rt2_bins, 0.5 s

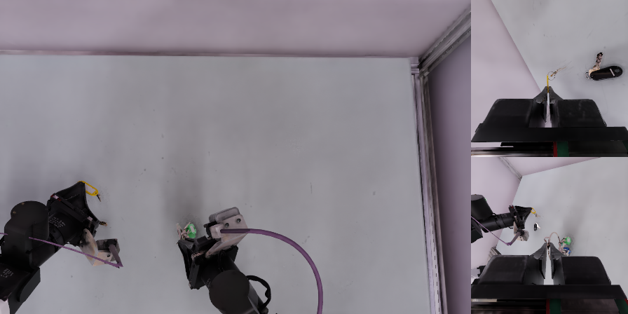R 337 -55 189, 71 56 -43, 36 -81 -47, 7. L 439 171 88, 61 -40 -69, -58 37 -73, 2. Camera 322 -140 1016, 20 0 -98, 2 -100 0

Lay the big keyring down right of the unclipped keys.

0 148 91 99 70 104 145 251 137 143 104 129 129 128 255
